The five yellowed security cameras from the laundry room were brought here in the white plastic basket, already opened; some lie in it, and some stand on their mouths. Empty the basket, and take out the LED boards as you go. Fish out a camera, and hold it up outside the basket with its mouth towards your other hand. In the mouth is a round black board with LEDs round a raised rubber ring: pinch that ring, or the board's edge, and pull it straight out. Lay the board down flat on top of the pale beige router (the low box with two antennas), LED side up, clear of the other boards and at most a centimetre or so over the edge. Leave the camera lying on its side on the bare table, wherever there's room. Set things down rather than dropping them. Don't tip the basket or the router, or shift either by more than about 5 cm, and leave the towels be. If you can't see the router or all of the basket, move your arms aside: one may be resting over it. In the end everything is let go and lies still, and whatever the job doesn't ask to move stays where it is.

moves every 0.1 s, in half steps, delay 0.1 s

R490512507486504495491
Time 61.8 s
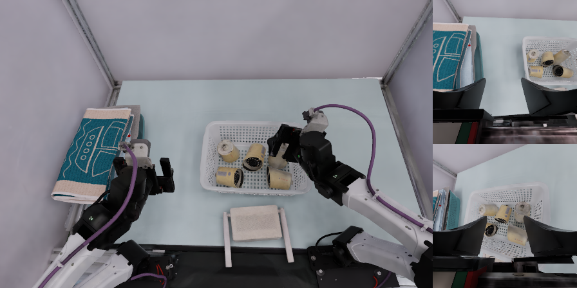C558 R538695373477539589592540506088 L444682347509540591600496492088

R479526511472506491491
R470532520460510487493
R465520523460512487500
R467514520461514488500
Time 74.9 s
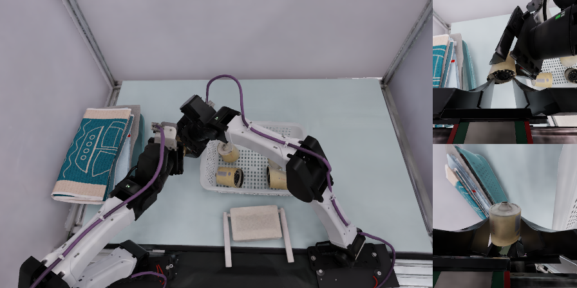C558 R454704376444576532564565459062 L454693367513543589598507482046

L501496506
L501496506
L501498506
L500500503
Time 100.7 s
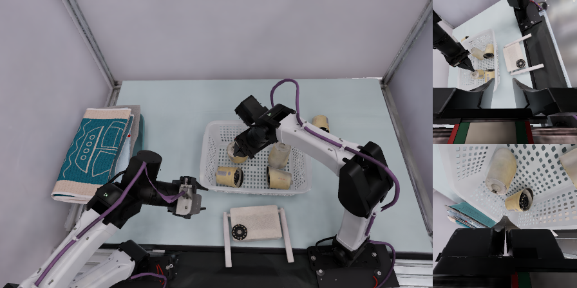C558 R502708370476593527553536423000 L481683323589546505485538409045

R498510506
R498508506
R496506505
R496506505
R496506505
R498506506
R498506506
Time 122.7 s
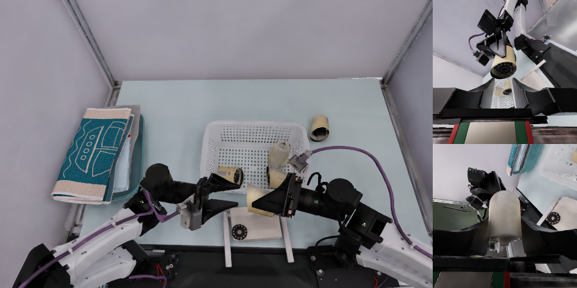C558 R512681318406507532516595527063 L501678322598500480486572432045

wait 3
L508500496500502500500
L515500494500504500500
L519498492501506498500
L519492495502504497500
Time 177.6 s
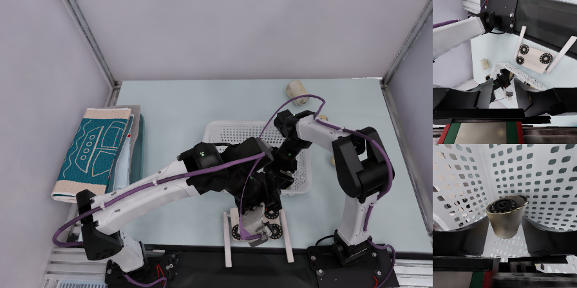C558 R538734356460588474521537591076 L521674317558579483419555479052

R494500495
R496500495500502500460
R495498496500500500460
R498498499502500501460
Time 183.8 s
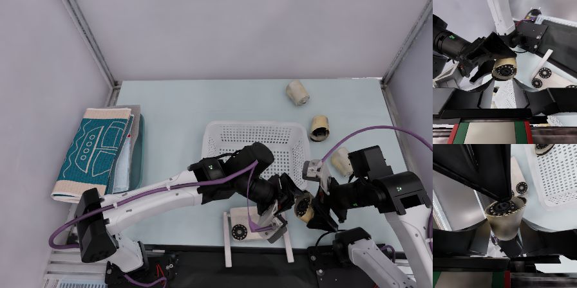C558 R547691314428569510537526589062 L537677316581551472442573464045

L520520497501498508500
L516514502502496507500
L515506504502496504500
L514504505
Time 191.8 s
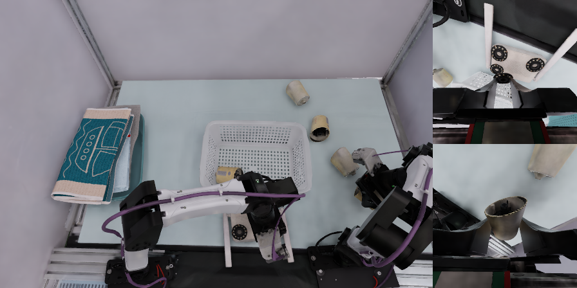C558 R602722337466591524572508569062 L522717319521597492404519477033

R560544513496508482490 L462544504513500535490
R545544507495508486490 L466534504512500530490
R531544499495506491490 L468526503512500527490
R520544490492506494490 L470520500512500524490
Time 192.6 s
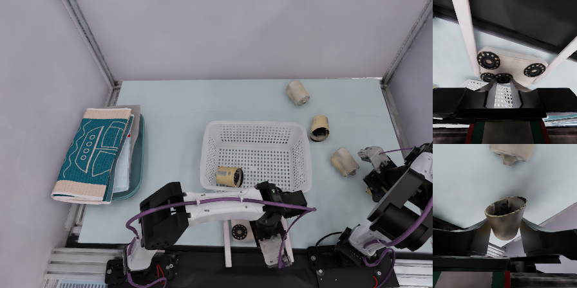C558 R615731343479594528576497565062 L520727320506600499403505478033

R486536472489502504490 L472518496505500514490
R486536472488502506490 L472522496505500514490
R486534472491502505490 L472524496505500514490
R485530471490502507490 L469524494503502515490
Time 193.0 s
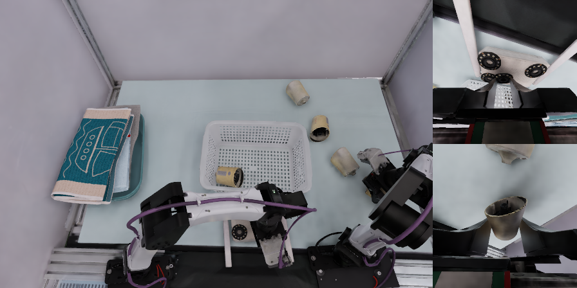C558 R616733343480594528576497565062 L520728320506600499403506478033

R485524471491502505490 L468520496503500515490
R484520472491500505490 L468516496503500515490
R484518472490500507490 L468514496503502515490
R482518471490500507490 L466514494503502515490
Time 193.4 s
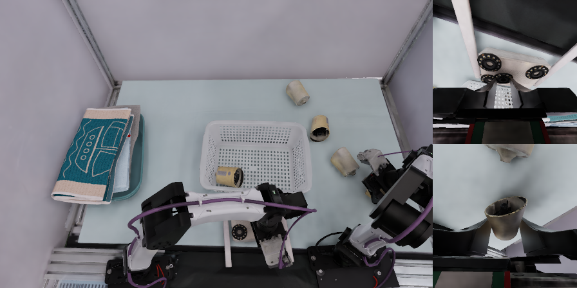C558 R616734343480594528576497565062 L520729320506600499403506477033

R482518471490500507490 L468512496503502515490
R482516474490500507490 L475508496503500512490
R486510479492500504490 L484502498501500508490
R491504488493500502490 L490500500
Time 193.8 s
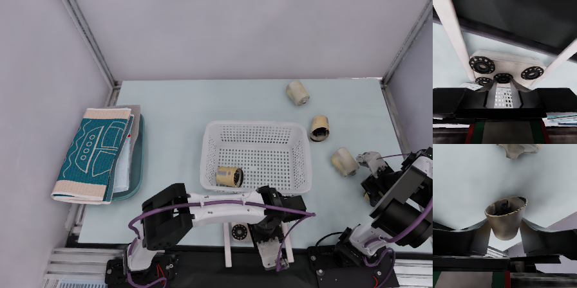C558 R615736341479594527577499564062 L517731319501600501402501478033

R493504490 L494498501
R493504490
R493504490
R493504490
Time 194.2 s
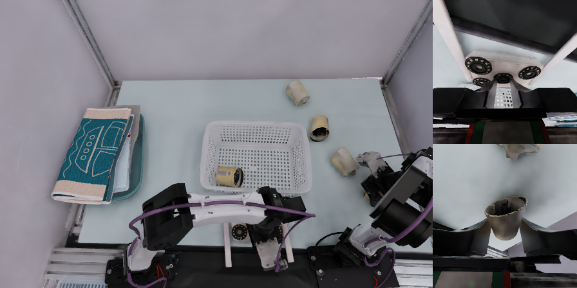C558 R615736341479594527577499564062 L516731319499600501402499478033

R495504491
R495504491496500502521 L503500500500500497514
R495504491496500502521 L503500500500500497513
R495504491496500502520 L503500500500500497513
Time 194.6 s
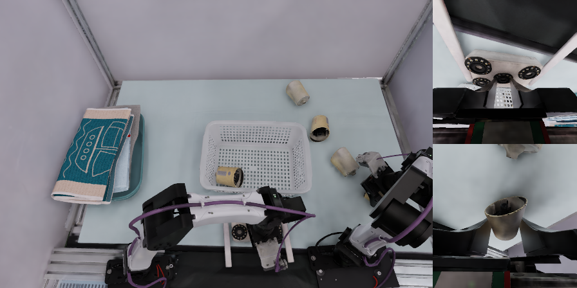C558 R615736340478594525577501564071 L516731319499600501402499478038

R501498506 L504498498
R508492516507500498500 L504498498
R509492517508500499500 L504498498
R509492517507500498500
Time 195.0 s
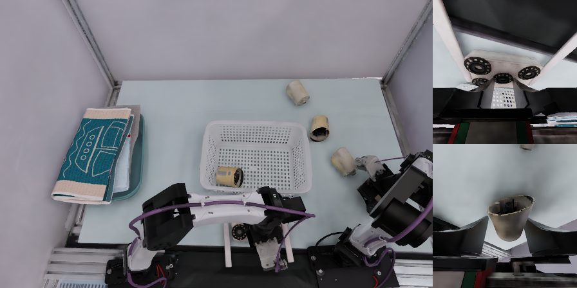C558 R613737338477595521577504564082 L516731319498600501402499478045

R509464515507498498500 L503484500
R510434510507496498500 L503468500
R511406506506496499500 L504454498
R492394494504488501500 L504446498508494496500
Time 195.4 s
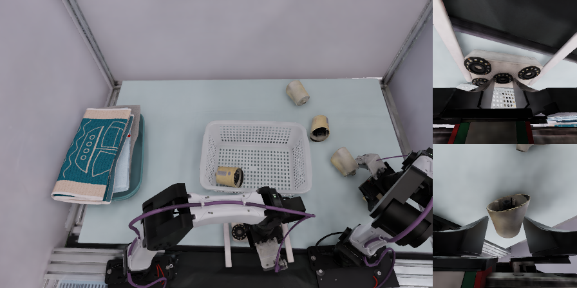C558 R614734339477595521576504564082 L516731319498600501402499478045

R470396480499482504500 L506438499518490493500
R455416470497478508500 L505442504522486491500
R431434478495480509500 L501442506525486491500
R415448490495482509500 L496444512526482489500
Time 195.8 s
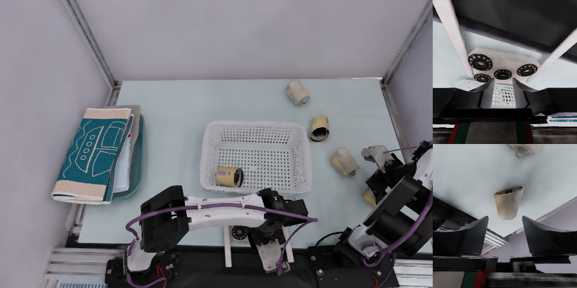C558 R614722338477595521574502568082 L516728318499600505403500476045

R400454502497482508500 L493446515529482489500
R426464504499492504500 L492456517523484493500
R429466504499498504500 L487460517523484493500
R425466506499500504500 L481462518525484491500
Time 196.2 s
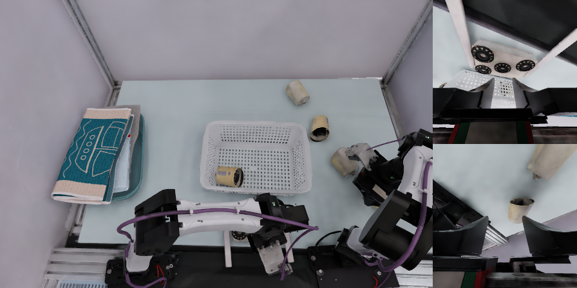C558 R601715337473595515565506576082 L516722318502599515405506469045

R410464509499496504500 L474458518527482491500
R431468508 L483458515523486490500
R434466507500502503500 L483456519524486488500
R430466512499504504500 L473460522527484488500
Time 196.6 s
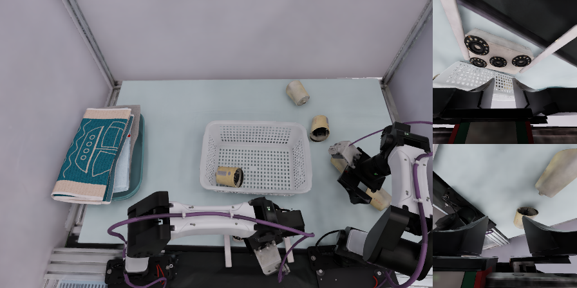C558 R590713338471595512561508579082 L512720319502597524407510464045

R414460517502500504500 L460460522530484490500
R435466513 L471460521525486491500
R436466511503504502500 L475456523527486488500
R432468513502504504500 L469460524527486488500
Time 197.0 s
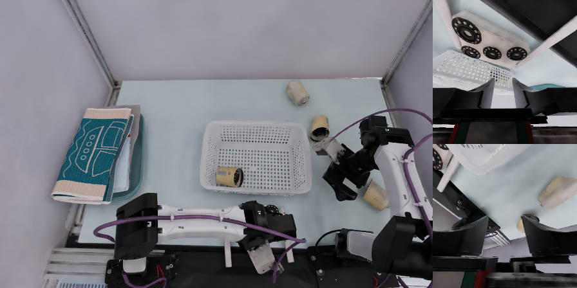C558 R579709340470595509557511581082 L506717320502594533410516460045

R414464520502500504500 L453460525530484490500
R437470517 L466462522525486491500
R439474521500504503500 L467458523527486488500
R433478524502504501500 L462460524529484489500
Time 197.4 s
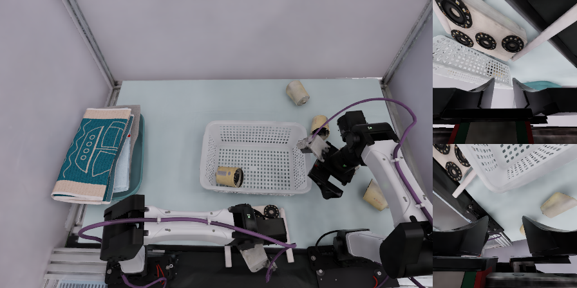C558 R568706340468595506554513583082 L500714322502591541413522457045

R416474531503498502500 L448462525530484490500
R435478528506500502500 L465462523526486489500
R436478534508504503500 L465458523526486489500
R432478536508504503500 L462460524529486489500
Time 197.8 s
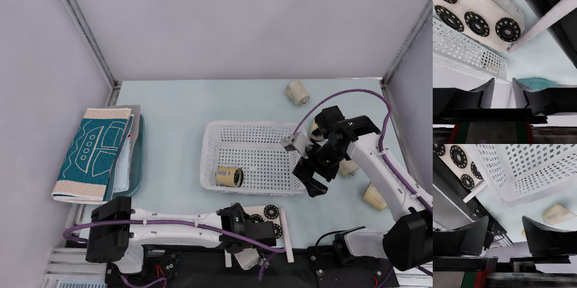C558 R558704341468595501551516584082 L494711323502587549416528454045

R413476541508498503500 L448460525532484492500
R429480536509498502500 L460464522526486492500
R431480538509500502500 L463458525529486492500
R428480538510502503500 L459460524529484492500
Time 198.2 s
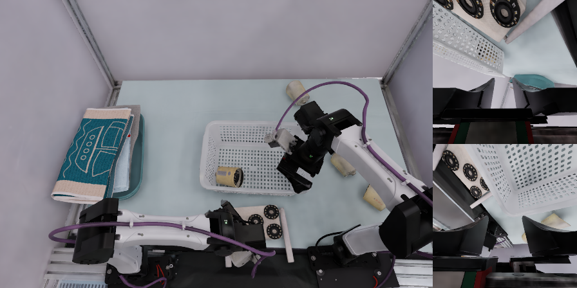C558 R547703344468595499549518586082 L488709325502582557420535452045

R411478543509498505500 L443460525533482493500
R429482536509498505500 L456462521528486494500
R430484539508500506500 L456458521529486495500
R425484538508500506500 L453458522529486495500
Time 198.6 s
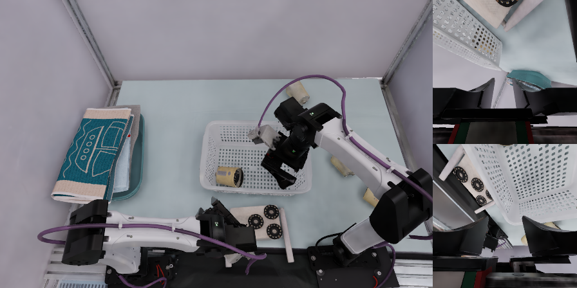C558 R537702347468595497546518587082 L482707326500577564424541450045

R407480542508496506500 L442458523534484496500
R425484536508496506500 L453462522528486496500
R426486534508496506500 L453458522531486496500
R423484534508498506500 L453458522531486496500
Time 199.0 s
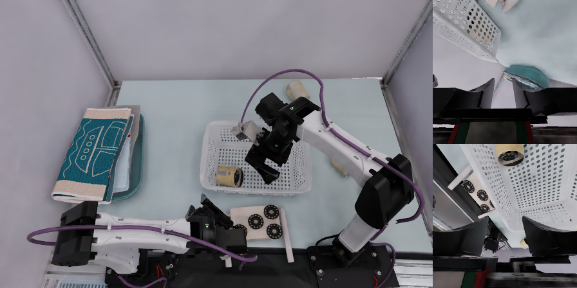C558 R526701351467594495544519588082 L475704328498571571428548450045

R405480538508494506500 L442458523534484496500
R425486528506496505500 L454458520530488498500
R431490525505496504500 L453456522531486496500
R431488525502496504500 L451456521532486497500
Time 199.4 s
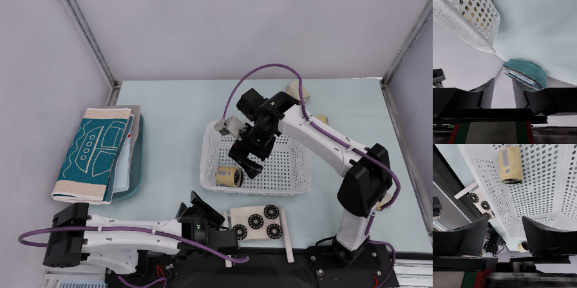C558 R515701355466594495540519589082 L468701330495564576433554450045

R410482532504494505500 L440456522535484497500
R427488522504494505500 L455458519530488498500
R438510518500494503500 L451454521531486496500
R445522519498494503500 L450454522532486497500
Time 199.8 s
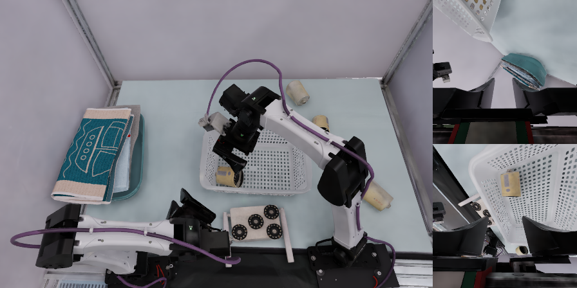C558 R504701360465594494537519591082 L461699331492557582437560451045

R435528528501492506500 L442454523535484497500
R444522520501492506500 L451458521531486499500
R460526512502492507500 L460458520528488499500
R469520514504492511500 L467460517527490501500
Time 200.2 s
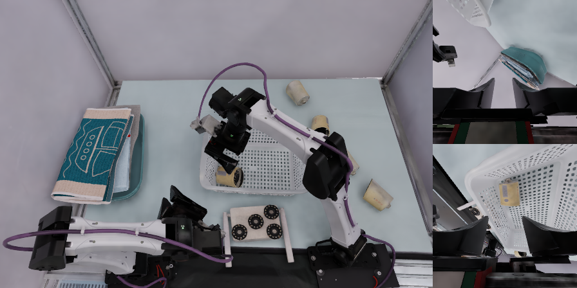C558 R498707362468594491536521591082 L455696333489550586442566453045

R471518518506492512500 L465462516526490502500
R475526516504492511500 L468462516524492501500
R480534513501492508500 L472464514523492503500
R483534512502492507500 L477466513520494503500
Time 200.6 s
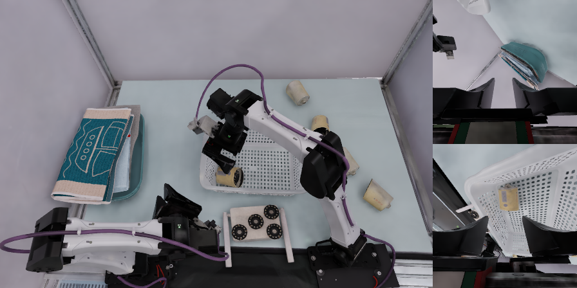C558 R496709364466594491534521591082 L451695334486546588444569455045

R483528512502492507500 L480466513520494503500
R483524512502494507500 L480468513520496503500
R484524511502494507500 L480468513520496503500
R485524509502494507500 L481468511519496505500
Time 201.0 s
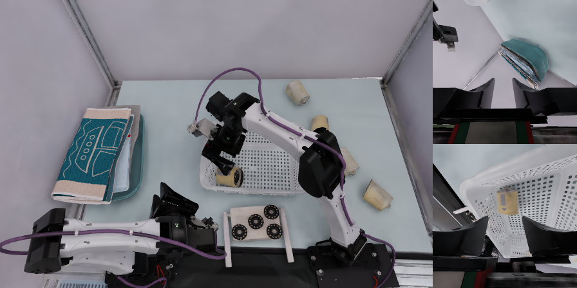C558 R495713364466593490532522592082 L449693334484543589446572456045

R488520509502494507500 L487470510518496503500
R488514509502496507500 L490472510516498505500
R488508509502496507500 L493474510514498505500
R490508507502496507500 L493474510514498505500
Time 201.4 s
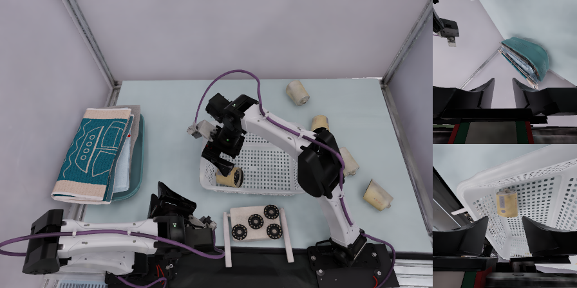C558 R495715365465593490531522592082 L447693335484541590447573457045

R490508507501496506500 L495474509514498505500
R491508508502496504500 L495474509514500505500
R492506507 L497476508512500504500
R495502506 L499480504510500503500
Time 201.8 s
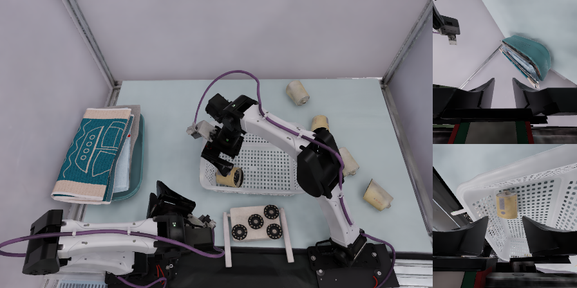C558 R494716365464593489530522593082 L447692335482539591446573458045

R498498503 L500486503
L502492501
L504496501
L504500501
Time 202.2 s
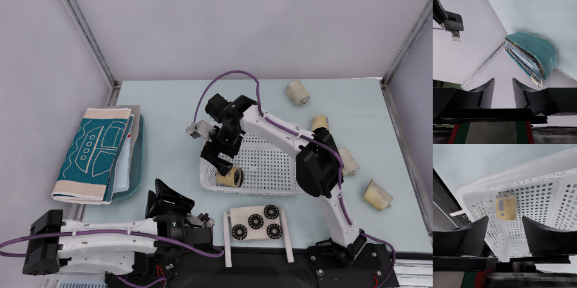C558 R493716366463593490529522593082 L446690336482535592445574461045

L504500501
hold
hold
hold
hold
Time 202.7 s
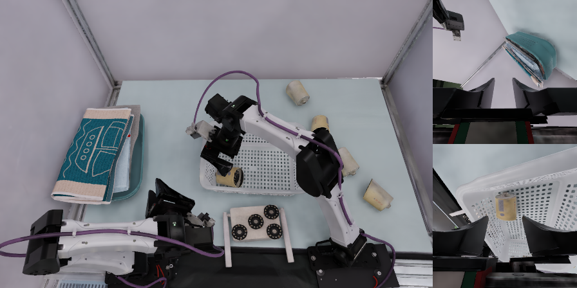C558 R493716366464593490529522593082 L446689336482534592445574461045

hold
hold
hold
hold
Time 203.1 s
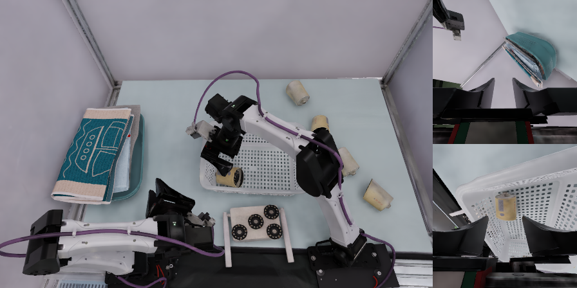C558 R493716366464593490529522593082 L447689336482534592446575461045

hold
hold
R496520499502496501500
R490540500502490504500
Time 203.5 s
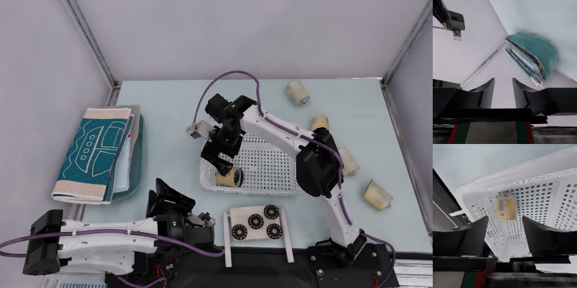C558 R493716366464593490529522593082 L447689336482535592446575462045

R490558497502490504500
R482558497505492506500
R480558497505494506500
R477556497505494506500
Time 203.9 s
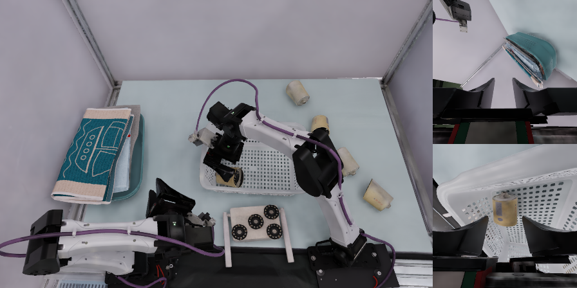C558 R495726364466593487528523593082 L447689336482535592445574462045

R478546496505496506494
R482544491504496505494
R483532489502496504495
R480518493
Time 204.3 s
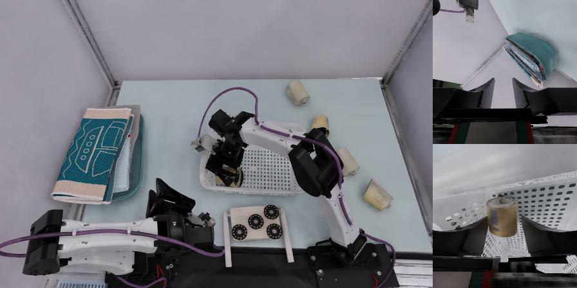C558 R495732363465593487528523593077 L447689336482535592445574462045

R477504497504496505500
R478502496502496504500
R480502493
R480502493
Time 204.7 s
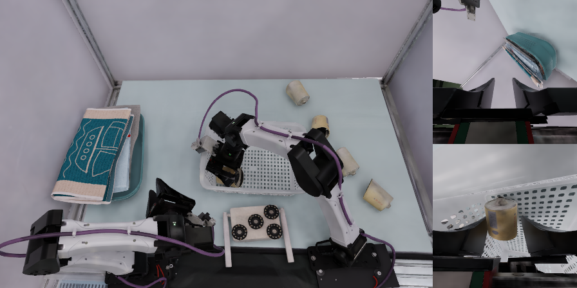C558 R495734363465593487527523593076 L447689336482535592445574461045

R482504494502496501460
R487502497502498501460
R493502502502500501460
R496502505500502500460
